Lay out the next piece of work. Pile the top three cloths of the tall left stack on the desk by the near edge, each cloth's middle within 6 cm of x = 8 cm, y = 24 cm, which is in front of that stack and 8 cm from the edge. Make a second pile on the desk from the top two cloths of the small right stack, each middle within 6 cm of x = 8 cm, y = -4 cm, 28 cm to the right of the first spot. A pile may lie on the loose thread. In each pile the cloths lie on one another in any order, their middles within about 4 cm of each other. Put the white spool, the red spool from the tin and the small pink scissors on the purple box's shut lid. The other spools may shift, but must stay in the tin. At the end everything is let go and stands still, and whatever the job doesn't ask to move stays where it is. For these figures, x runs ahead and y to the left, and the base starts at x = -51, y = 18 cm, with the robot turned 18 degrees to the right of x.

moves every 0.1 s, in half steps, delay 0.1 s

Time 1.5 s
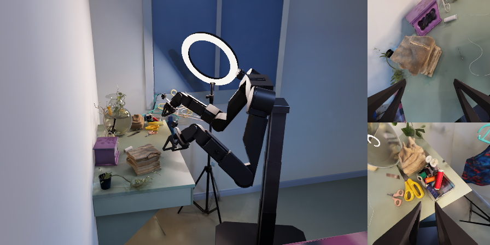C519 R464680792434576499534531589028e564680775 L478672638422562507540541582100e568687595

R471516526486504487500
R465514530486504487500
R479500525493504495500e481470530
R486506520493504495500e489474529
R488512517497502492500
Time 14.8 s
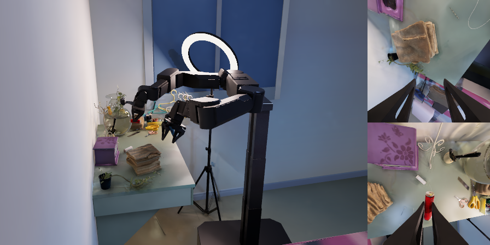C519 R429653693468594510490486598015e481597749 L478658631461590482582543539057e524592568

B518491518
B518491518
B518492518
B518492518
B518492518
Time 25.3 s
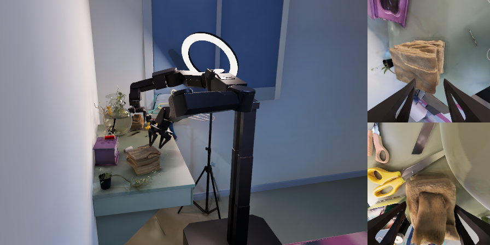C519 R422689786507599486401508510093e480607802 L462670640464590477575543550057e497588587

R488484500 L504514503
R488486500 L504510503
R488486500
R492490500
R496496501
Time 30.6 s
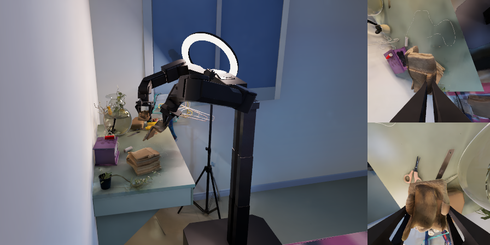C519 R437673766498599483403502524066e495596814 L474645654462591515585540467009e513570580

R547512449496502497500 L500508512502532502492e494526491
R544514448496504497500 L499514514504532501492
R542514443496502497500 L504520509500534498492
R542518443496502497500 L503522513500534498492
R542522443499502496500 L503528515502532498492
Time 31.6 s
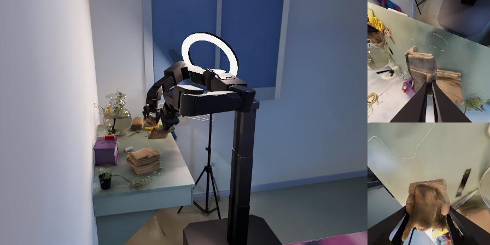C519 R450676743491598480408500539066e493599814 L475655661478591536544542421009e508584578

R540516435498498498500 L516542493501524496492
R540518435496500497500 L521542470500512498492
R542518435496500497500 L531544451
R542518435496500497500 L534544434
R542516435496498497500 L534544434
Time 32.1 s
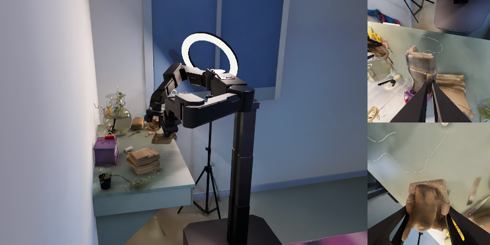C519 R456678731488597479411499545066e487602808 L477663656482590539532543416009e510594573

R542518435496498497500 L537546438
R540516437496500497500e461540463 L537546438
R542518437498500498500e461546459 L538546436e562530458
R540520437496500499500 L538546436499498494492e563528460
R539528439496498497500 L539544441501498494492
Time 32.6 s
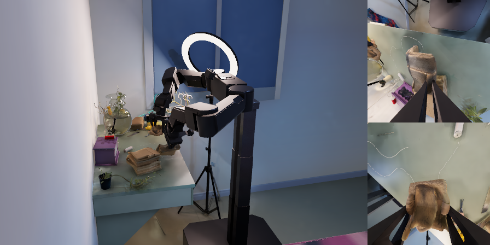C519 R462680718486597478414499551066e479608801 L482673641482590539532543415009e523599563

R536538444496500497500 L535542440
R528530465 L529530459
R525534477501494496500 L527532467501496496492
R514538482 L523534470
R518546481 L529540459499496494492
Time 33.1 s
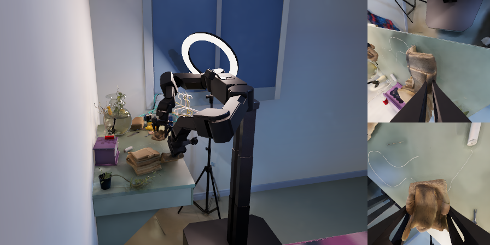C519 R466685709485596476414499551066e472613793 L486679631482590540531544416009e533602558

R513534488 L522528472499496494492
R504530493 L514522483
R502530492 L510524480
R505536495 L515528477499496496492
R505532495e500528492 L513524476498494498492
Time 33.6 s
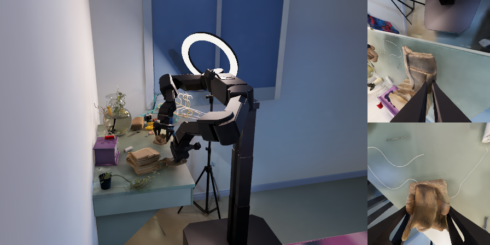C519 R467690707486596476413500550066e471617790 L490684628484590541531544416009e537603556

R503528495 L510522480
R506528493 L512522480
R500522492 L512522480
R502524492 L512520482
R503520495 L510516484
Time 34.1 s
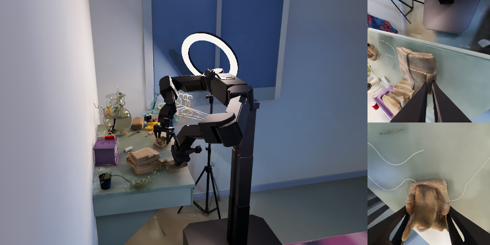C519 R468693707486596477414500550066e471620789 L490688625483590540531544416009e539604556

R503516495 L509512486
R503514495 L508510490
R503514495 L508508490
R503514495 L508508490
R503514495 L508508490
R503510497 L508508491
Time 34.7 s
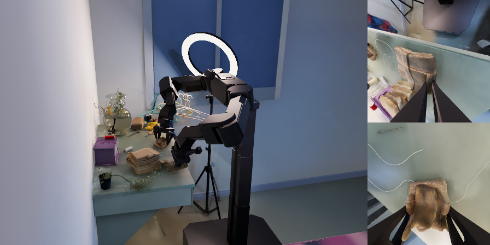C519 R468695706487596477414500550066e470621788 L491689624483590540532543416009e539605556

R500504498 L505504497
hold
hold
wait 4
R500498500500500500523 L500498500500502498540
R500496500500500500523 L500494500500500500540
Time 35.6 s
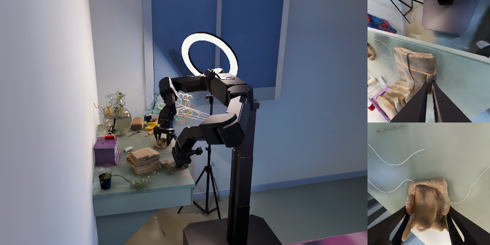C519 R468695706487596477414500550070e470621788 L492689624484590540533543416012e540605555

R500462500500500500514 L492456500498490502540
R500428500 L489418506500482500522
R495408503 L470414514502476509508
R490406510493498505500 L464436517501470513500
R486444538e537470557 L476462517499468504500
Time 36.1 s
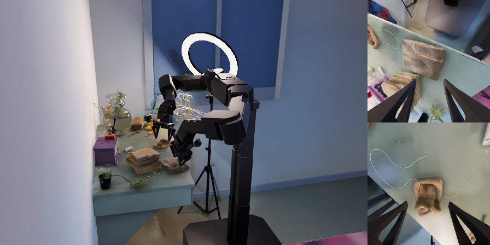C519 R468685706488597478413501550087e471617790 L490680623479591536550541424057e542602555

R484472548495500503500e544482561 L477466522500470502500
R482492555 L466462525501472506500
R480500557500502502500 L467466528501470504500
R473504558 L466468524501470504500
R471504559500506502500 L465470521501470504500
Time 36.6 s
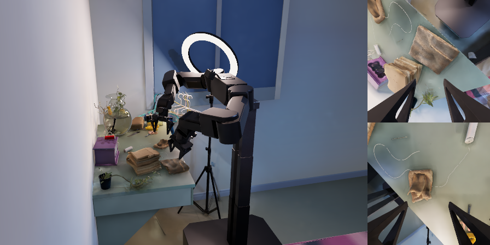C519 R465680715488596474412501547087e479611801 L487673626469591526572540444057e540602556

R471504561500506502500 L464470523501468504500
R473504562500504502500 L464470523499468504500e462500514
R473506562 L466474525500470502500e460504516
R471506561500506502500 L465480529502470502500
R471506561499506504500e544496534 L467484530502470502500
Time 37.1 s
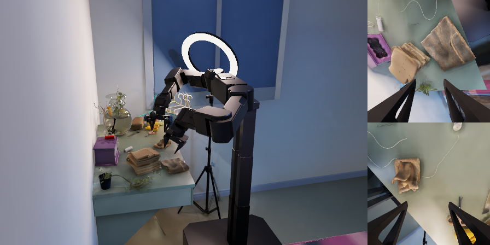C519 R460682727488595472411502546087e488609810 L480668628460591512586542471057e533602558

R472506564501506504500e542498532 L471488533502470500500
R475506562 L473492533502470500500
R475506560500504502500 L472496537502470500500
R473506562 L475504540502470498500
R472506566 L473508539502470498500
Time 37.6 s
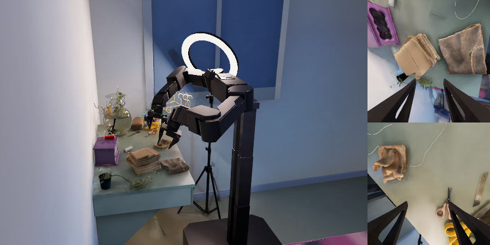C519 R455684739487595471411501545087e496607816 L472664632456590498590544502057e523603563

R474506564500506502500 L473508539502470498500
R475506562 L472508537502470498500
R476514564500504502500 L471506539504470499500e436488550
R477518561 L471506539504468499500e435478554
R483532552502506500500 L473508529496472499500
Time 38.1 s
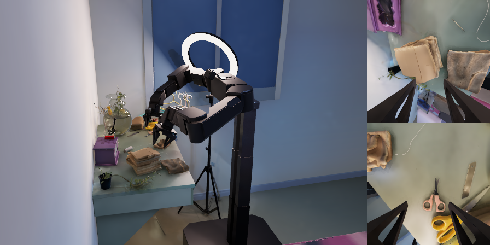C519 R450686750485594468410501544087e501606819 L467668638461591486585541533057e511607571

R490538537502506500500 L467502528499476504500
R501534525 L477506522502486502500
R503526513 L485512515502494502500e471472531
R500518508 L491522512500496500500e473466531
R503520505 L496516507494500499500
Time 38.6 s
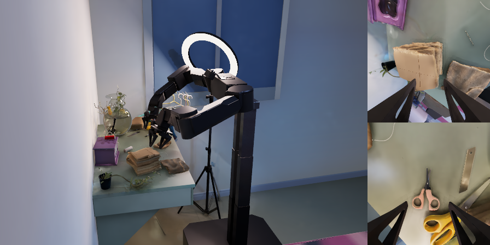C519 R448692756484594469411500546087e501607819 L463672640465591479578541548057e502606578

R502516502 L483500513501498504500
R502516500 L485502511e480470526
R502514502 L489506514502500502500e475464531
R502514502 L490502510495500503500
R502514502 L489500512
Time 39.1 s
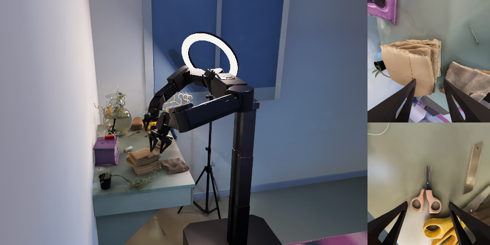C519 R448695756484594469411500546087e500608818 L463676640466591477576541550057e499601583

R502510500 L489498512e485482521
R502506500 L491496512e488480518
R502506500 L492490510
R504506501 L489486512
R504506501 L489488512
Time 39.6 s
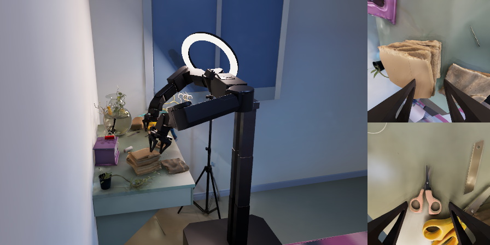C519 R448696756484594469411500546087e500608818 L462678641467591477576541551057e497600585

R504506501 L490490510
R504506501 L495494505
R502506500
R504506501
R504506501e504510503
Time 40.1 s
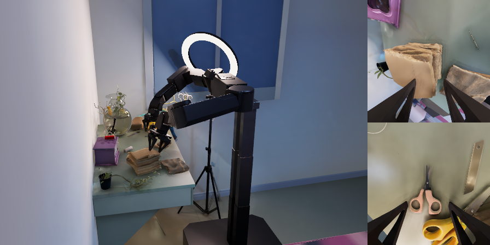C519 R448696756484594469411500546087e500608818 L461676642465591477576542550057e497598586

R504506501
R504508501
R504506503
R504506503
R504506503
R506502501500500498460 L500502500500500500460
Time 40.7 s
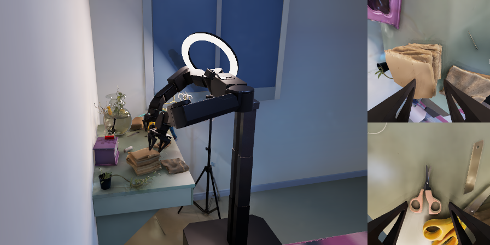C519 R448696756484594469411500546087e501609819 L461676642465591477576542550057e496598586

R511498498500500498460 L500502500500500500460
R508500500500500498469 L500502500500500500460
R506498499500500498489 L500502500500500500477e496492507
R506500499500500498492 L500502500500500500492e496492507
R506500499500500498492 L500500498498500502492
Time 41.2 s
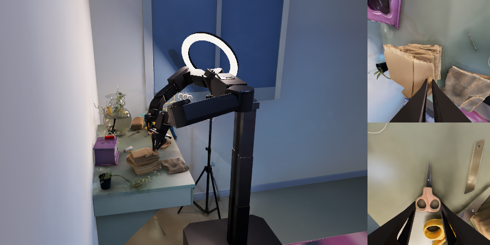C519 R448696756484594469411500546051e501609819 L461676642465591478576541550009e496598586

R506498499500500498492 L502504500500500500492
R506498499 L502504500
R506500499 L502504500
R506500499 L502504500
R506498499 L502504498
R506498499
R506498499
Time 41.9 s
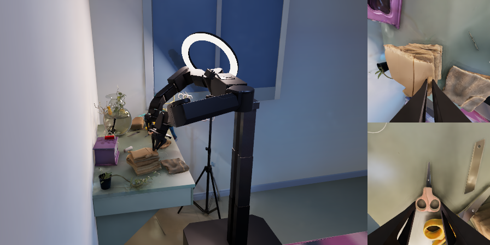C519 R448696756484594470411500546051e501609819 L461676642465591477576542550009e496596586

R506498499
R505458495 L509472506500516500492
R504416493 L516442512500532500492
R492402468495504505490 L516414512501536504492
R478404448494510511490 L518412504501534504492
R485434434494508507490 L519418508504532503492
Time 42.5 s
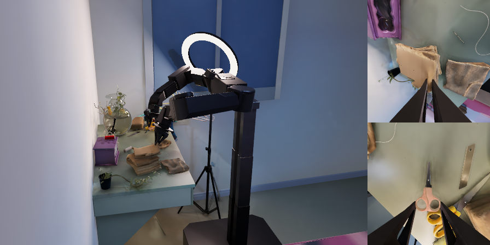C519 R449687756486595474414501551051e502607820 L464667645462591484586541531009e499589585

R487450424493506505490 L516418510504532503492
R493464437493500505490 L509442504503518505492
R490464439493502505490 L507454508503518505492
R484462439495510505490 L519464518502532500492e523464497
R484458419495506505490 L511466517501534504492e524468493
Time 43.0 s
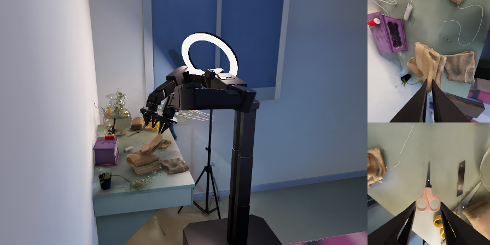C519 R446682745482595476420500560051e496608816 L468654649460591497591540507009e506578581

R489458416493504505490 L505476507499534504492
R486458419493506505490e458520467 L505494507502534502492
R485460423495508505490e458520465 L499496504504530503492
R488464420493508505490 L500496508502532502492
R500476424496506501490 L496496511501532504492
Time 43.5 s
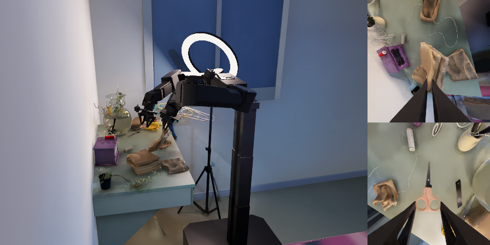C519 R440675728476594477428499569051e485612807 L473652655462592512588539474009e509575581

R493472427495506503490 L497500516503532505492
R491468427496506501490 L498504518504532503492e495520495
R489466428495508503490 L502508519502532500492
R480460428497510505490 L502512521502532500492
R480458430497510505490 L503514515502534500492
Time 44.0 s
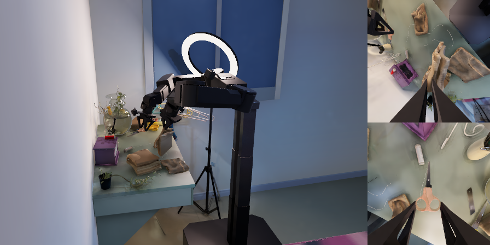C519 R439675713477595480435500576051e474615794 L474653658466591524574542447009e509576580

R474460431494510507490 L501510516502536500492
R474462437497512505490 L501510513502534498492
R472462439497514505490 L499510514502534498492e491536494
R471460433496512507490 L499510512502534498492e489542492
R473464435497512505490 L499512514504534499492
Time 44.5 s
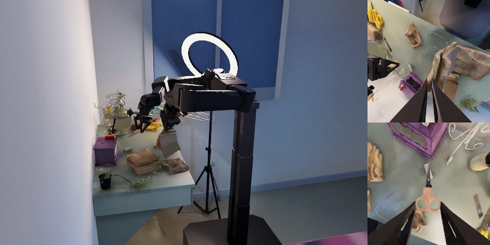C519 R435671697473595482445500583051e464616778 L476655661476591534551541425009e507580580

R468464436497512505490 L505514507502530498492
R466464440497512505490 L508518502502528498492
R463466441497514504490 L517528477502516498492
R461468443497514504490 L528534455
R457470442497514505490e484468429 L530538435
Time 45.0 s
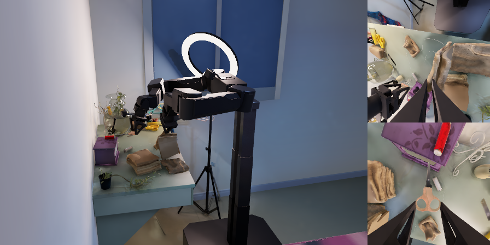C519 R430667683471594485454500589051e458615761 L476659660484591539532542415009e507587577

R456472444499516506490e488468430 L530538435
R456472446499516504490 L533542437
R454476446497514504490 L533542437
R451476449498516502490 L534542436
R451474451497518504490 L535542438e566534457
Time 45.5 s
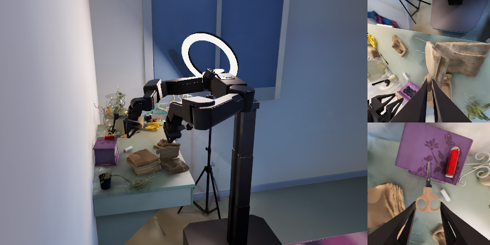C519 R422667669468594489465499594051e456613743 L481667645483590539531543415009e520593566

R451474449497518504490 L535542440e565534460
R452476447497516504490 L535542442
R463474470497512504490 L522526462
R468484479496508501490 L523530466501494496492
R468494479495506503490 L520534472
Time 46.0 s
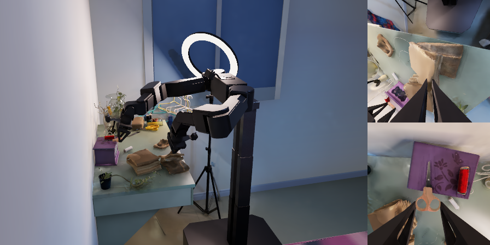C519 R414667658466594493476498597051e457612727 L486674633483590539532543415009e532597559

R468502479498510502490 L524538462
R485498483496506499490 L518526473
R490504492 L510522480
R492510500 L508524481
R494514501 L515528479
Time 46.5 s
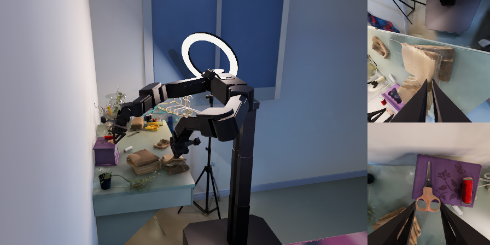C519 R409668654464593494479498598051e457613722 L489679629484590540531543416009e537599557

R495510495 L511524478
R495506493 L507520479
R495506493 L507520479
R495506495 L509520479
R497508495 L508520479
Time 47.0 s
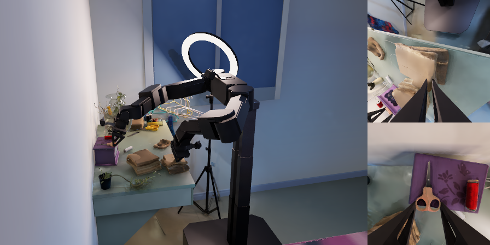C519 R407671654464593494480499598051e458615721 L490683627484590540531543416009e538601556

R498508498 L508516483
R500506500 L505512487
R502506498 L504508489
R502504498 L504508489
R502506498 L504508489
R502506500 L504508489
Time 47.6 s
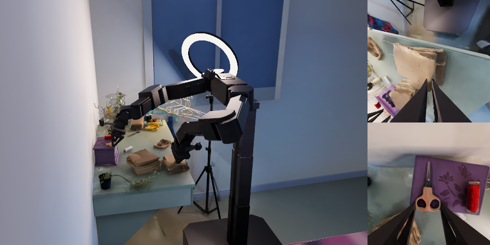C519 R407671653464593493480500598051e458615721 L491684626484590540532543416009e539601556

R502504500 L504506493
R502504500 L501504496
R502504500
R502504500
R502504500
R502504500
R502504500
R502500500500500498514 L500498500500500502540
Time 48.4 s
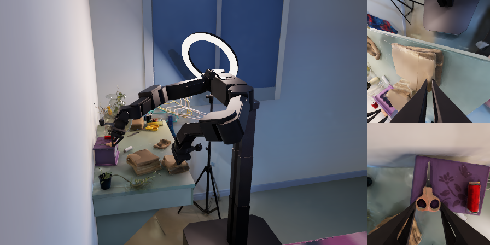C519 R407671653464593493480500598051e458616721 L491685625484590540533543416009e540602556

R502498500500500498511 L500494500500500500540
R516466510500500500507 L495458505500490500540
R529436518 L488424508500480500522
R528430520498486508500 L472424515500474508508
R513434527495478513500 L466446515499468512500
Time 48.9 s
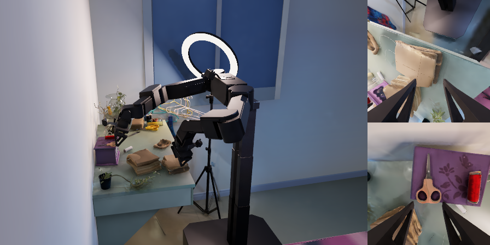C519 R412669655467594493480500598060e457615724 L491679624483591537546541421056e541600555

R508456539496476511500 L478474518499468504500
R509470543494472511500 L477480522500468502500
R511476545494470511500 L472484527499468504500
R512482550494470511500 L476490528500468500500
R512488552494472511500 L475490523502468500500
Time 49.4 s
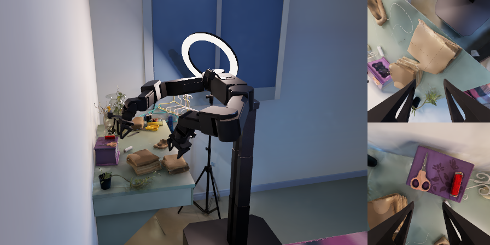C519 R415664664463591482459501591060e456613742 L486673626468591527569542441057e539600556

R513494552494472509500 L473490521502468502500e467512511
R514492550494472509500 L479492524500468498500e467514511
R512488552494474511500 L478494528500468498500
R512490552494474511500 L473494529502468500500
R512492552494472509500 L478496528502468498500
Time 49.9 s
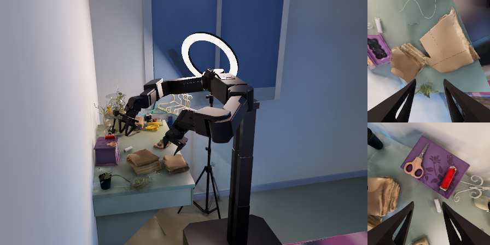C519 R417666675464588469437502577060e458615762 L479670628459590514585543469057e533602558

R508496547494474509500 L479500530500468498500
R507500544494476511500e527512567 L474500535500468498500
R506510538496480509500e523518554 L473504539502470498500
R507520536495486505500 L472504537502470498500
R503526525497494503500 L474506537503468497500
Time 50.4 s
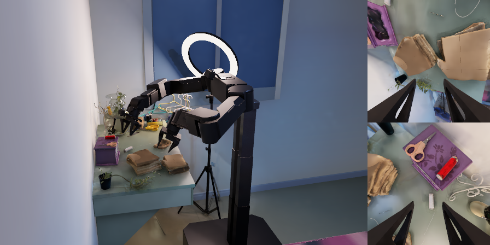C519 R420670684468584457421501561060e464619776 L472669632456590499590544501057e522605563

R497534522 L469504538500468498500
R496540511 L469506540502468498500
R494546511 L469506540502468498500
R490548510 L471506539503468497500e435490554
R492548507 L471506541502468498500e434478560
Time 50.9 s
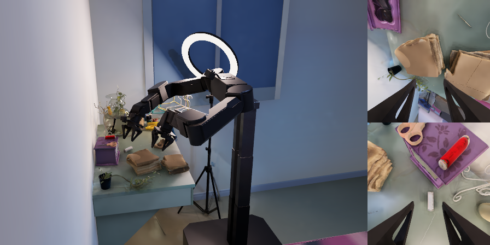C519 R421680687468583455420502560060e466624778 L464671637460591485584542534057e510610572

R491544504 L471506529494470501500
R494540499 L470500526498474502500
R494526499e503524495 L479504522500484500500
R494516499e503520497 L486510516502492502500e471472533
R495508497 L493520515502496500500e473466531
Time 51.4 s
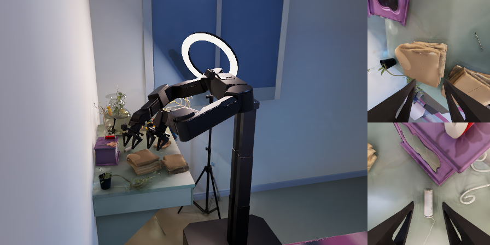C519 R421693688468584456420501560060e466630777 L459674641466591476572542555057e500609581

R489500496 L499516506492500498500
R491498496 L487500512498498502500
R493500496 L489502512e480470526
R495500497 L489504514500500502500e477464530
R493500496 L490500508495500503500
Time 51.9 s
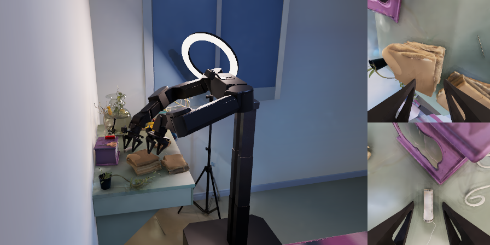C519 R420696688468584456420501560060e467632777 L459680641469591475571540558057e496607585

R493502496 L491500512
R492502498 L493498513e485478521
R492500500 L495496515e487478522
R494500501 L496488511
R494500501 L494486511
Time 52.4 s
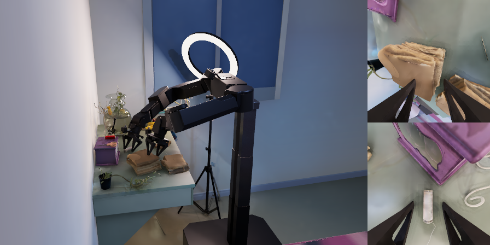C519 R420696688468583455420502560060e467633777 L458682642469591474570541558057e493604589

R494500501 L494486511
R494500501 L494488509
R494500501 L499494506
R494500501 L501500504
R494500501
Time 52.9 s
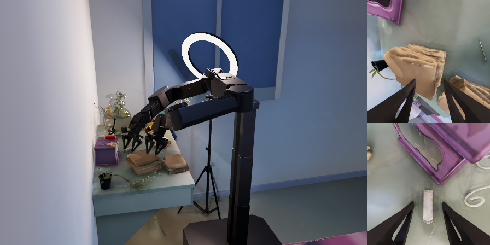C519 R420696688468583455420502560060e467633777 L457680643467591474570542557057e493602590

R494500501
R494500501
R494500501
R494498501502500502460 L500500500500498500460
R494494501502500502460 L500502500500498500460
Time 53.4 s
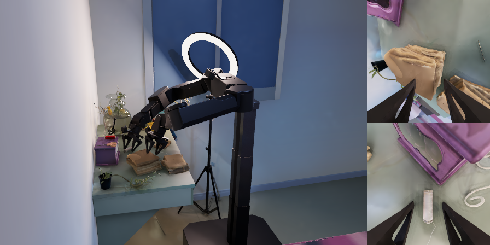C519 R419696688467583455421501561053e467633777 L457680643467591474570542557050e493602590

R501494494500498500467 L500502500500500500460
R506494493500498500487 L500502500500500500477e497488505
R506494493500498502495 L500502498500500500492e497490505
R506494493500496500495 L500500498498500500492
R506494493500496500495 L500502498500500500492
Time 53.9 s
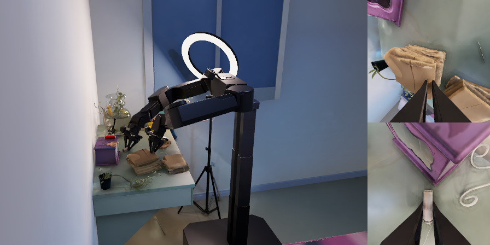C519 R418696689466583456421500562018e467633777 L457680643467591474570542558009e492601591

R503494495500498502505
R503494495 L502504500
R506494493
R503494496
R500496498
